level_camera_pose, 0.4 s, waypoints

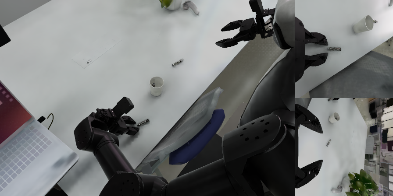R 319 720 783, -73 60 32, 42 2 91, 92. L -50 921 433, 54 79 30, 49 0 -87, 27. Camera 936, 0 85 53, 100 0 0
R580680446427560532542502591092 L488730358554579530549500413027

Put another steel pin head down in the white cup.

L488731359554579530549500413028
